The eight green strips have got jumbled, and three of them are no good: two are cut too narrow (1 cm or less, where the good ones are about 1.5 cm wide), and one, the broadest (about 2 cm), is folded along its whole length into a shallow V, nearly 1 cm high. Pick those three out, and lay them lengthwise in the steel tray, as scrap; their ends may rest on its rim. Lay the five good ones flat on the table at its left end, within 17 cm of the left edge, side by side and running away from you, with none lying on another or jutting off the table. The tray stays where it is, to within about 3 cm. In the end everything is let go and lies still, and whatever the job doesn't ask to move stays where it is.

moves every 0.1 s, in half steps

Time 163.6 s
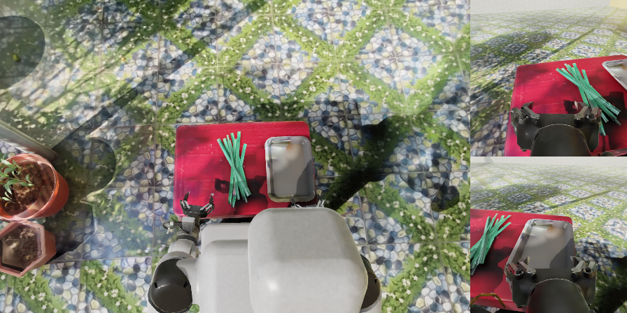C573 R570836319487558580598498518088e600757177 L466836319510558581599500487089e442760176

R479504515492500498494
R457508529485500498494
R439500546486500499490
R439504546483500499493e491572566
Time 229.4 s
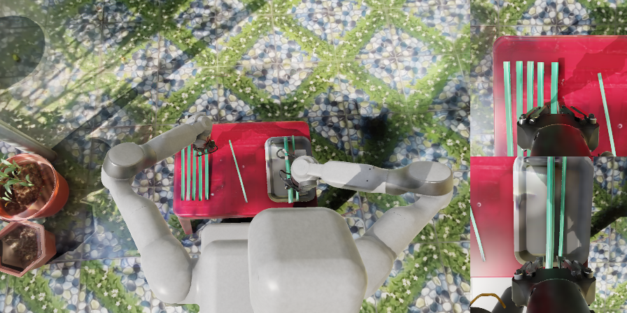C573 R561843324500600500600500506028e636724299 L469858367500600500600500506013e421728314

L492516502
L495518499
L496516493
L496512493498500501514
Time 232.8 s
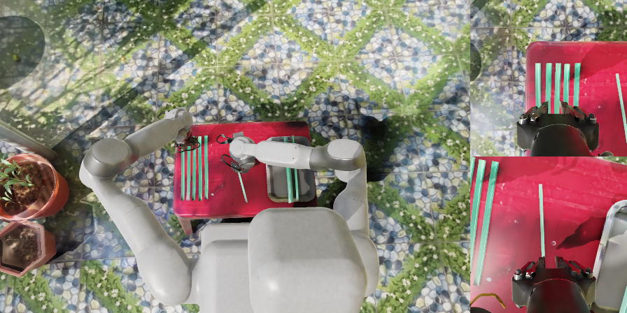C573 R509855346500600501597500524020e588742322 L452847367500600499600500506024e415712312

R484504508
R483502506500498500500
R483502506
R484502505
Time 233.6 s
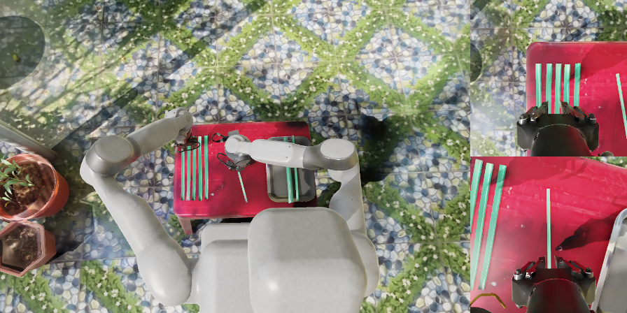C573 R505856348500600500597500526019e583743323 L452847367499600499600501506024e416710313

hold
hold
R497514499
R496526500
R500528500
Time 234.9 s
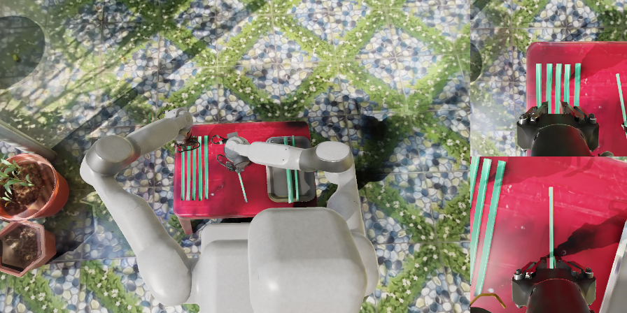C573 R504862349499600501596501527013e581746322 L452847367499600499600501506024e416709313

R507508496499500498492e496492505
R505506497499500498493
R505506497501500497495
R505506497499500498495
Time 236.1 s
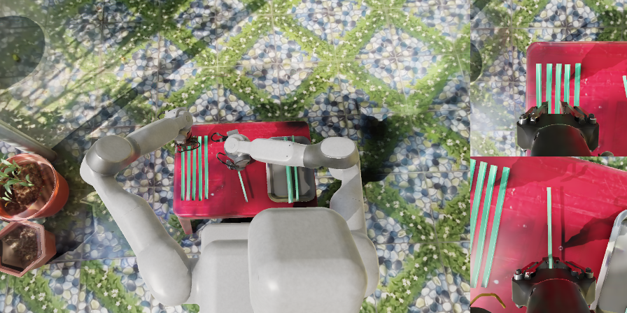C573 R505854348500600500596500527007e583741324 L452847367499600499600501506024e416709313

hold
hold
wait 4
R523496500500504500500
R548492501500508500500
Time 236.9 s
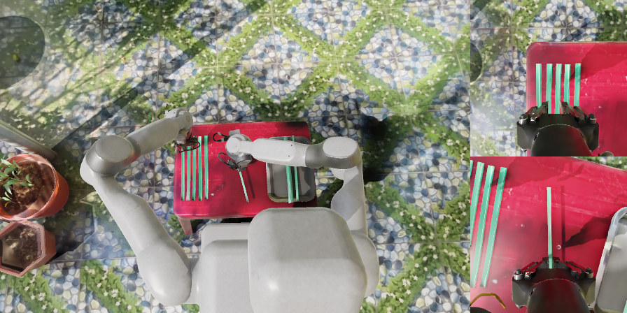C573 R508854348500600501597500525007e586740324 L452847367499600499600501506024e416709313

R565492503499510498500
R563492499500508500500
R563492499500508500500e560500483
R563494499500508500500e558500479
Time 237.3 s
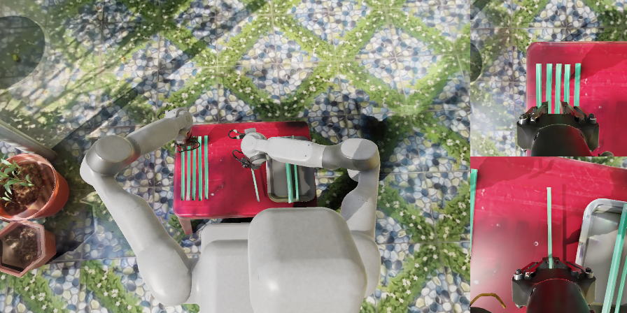C573 R522852349500600500598500518007e598738321 L452847367499600499600501506024e416709313

R557496498500508500500
R560498499500508500500
R561498500500508500500
R562500502500508500500
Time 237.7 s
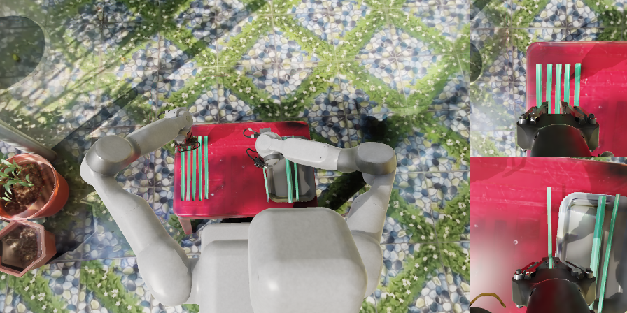C573 R534852349500600500599500512007e608737317 L452847367499600499600501506024e416709313

R562500502500508500500
R561500500500508500500
R538500500
R529504498500504500500
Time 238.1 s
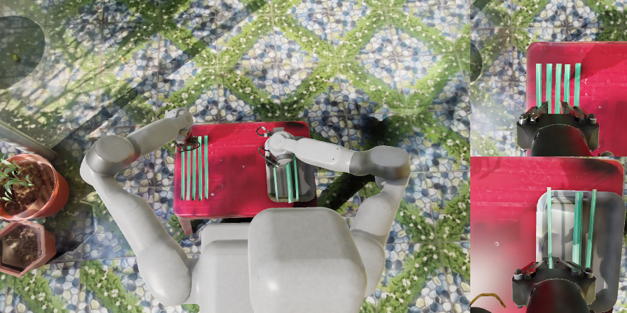C573 R544852349500600500600500507007e616735313 L452847367499600499600501506024e416709313

R528506500501504502500
R536508502500506500500
R527508498
R513512499
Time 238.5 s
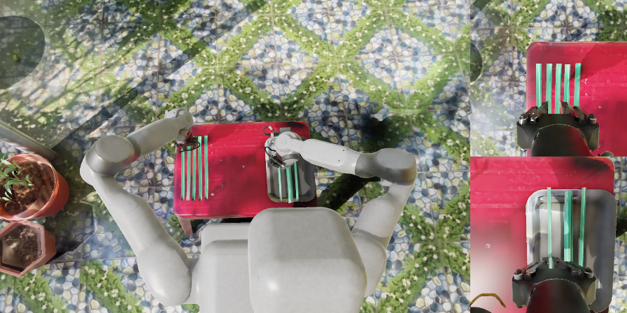C573 R549853349500600500600500504007e619735311 L452847367499600499600501506024e416709313

R511516498
R505516497
R503516498e492494507
R504516500e492492510
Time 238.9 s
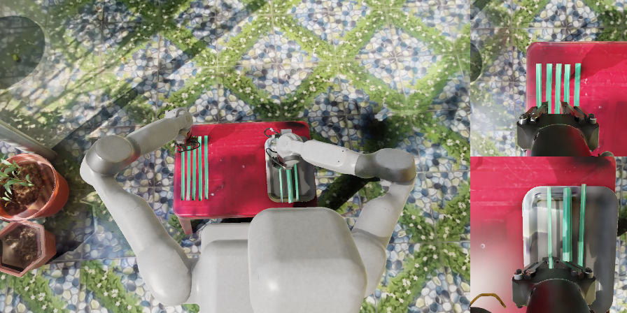C573 R551856349500600500600500504007e619735311 L452847367499600499600501506024e416709313

R505514501
R504508502502502499514
R500506500500502500513
R499504498500500500510
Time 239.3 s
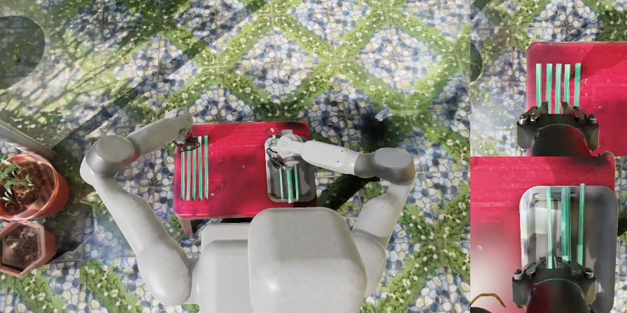C573 R551858349500600501600500503017e618735312 L452847367499600499600501506024e416709313

R500502500e496494505
Re496494505
hold
hold
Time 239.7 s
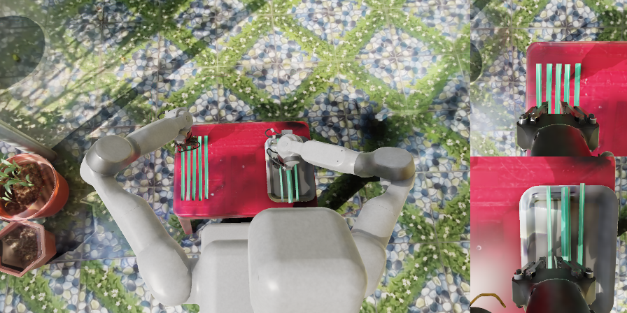C573 R551858349500600501600500503019e618733312 L452847367499600499600501506024e416709313

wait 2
R500474500
R500448500
R499424503
R497416502
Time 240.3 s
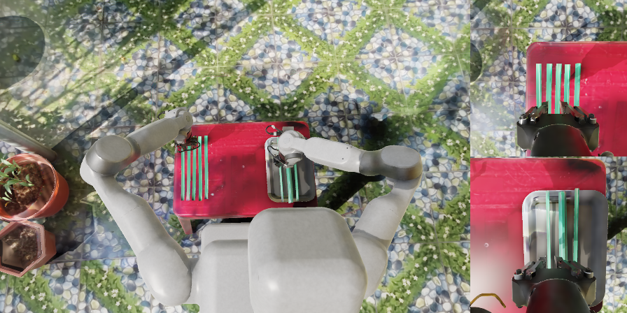C573 R552849349500600500600500503019e621730312 L452847367499600499600501506024e416709313

R497448502
R496482500
R501500495
R502500496
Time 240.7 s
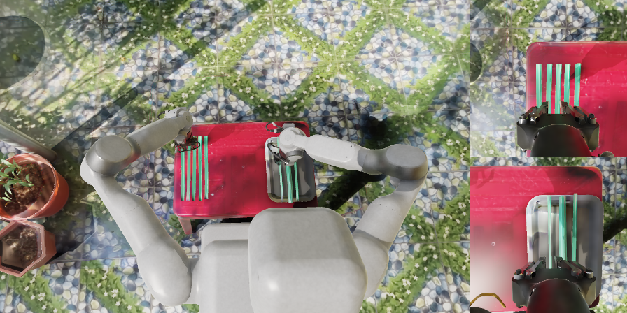C573 R551843349500600501600500503019e622726312 L452847367499600499600501506024e416709313

R503500498
R503500498
hold
hold
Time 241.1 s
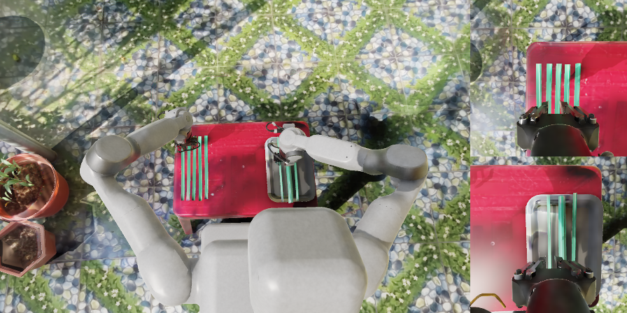C573 R551843349500600501600500503019e622726312 L452847367499600499600501506024e416709313

hold
hold
hold
hold
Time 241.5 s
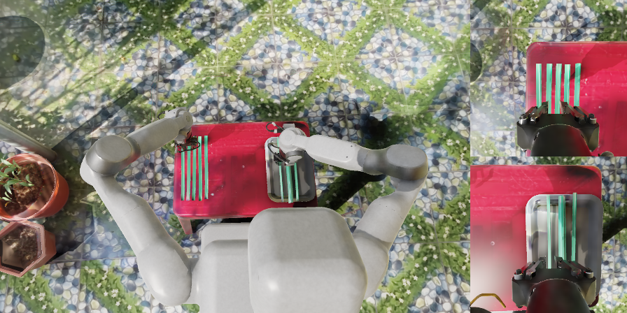C573 R551843349500600501600500503019e622726312 L452847367499600499600501506024e416709313

hold
hold
hold
hold
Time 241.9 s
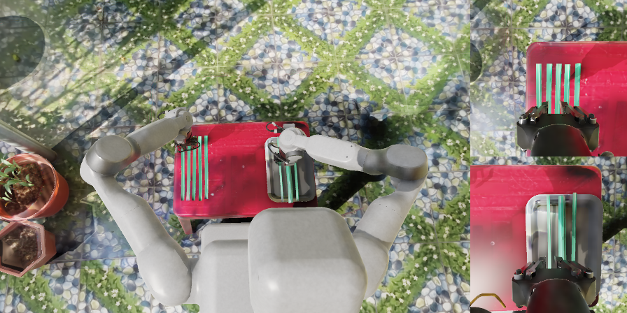C573 R551843349500600501600500503019e622726312 L452847367499600499600501506024e416709313

done
